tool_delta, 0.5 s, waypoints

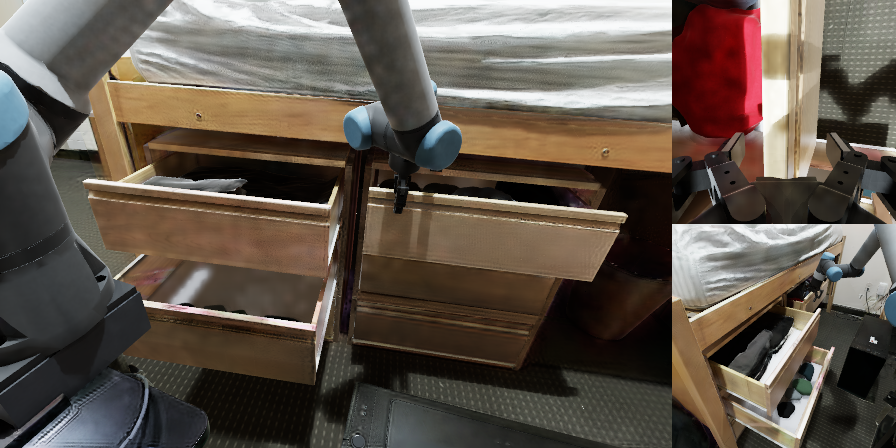R 176 355 775, 5 95 31, -13 31 -94, 72. Camera -128, 2 49 87, 100 -4 0

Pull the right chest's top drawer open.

R499504501500500500501
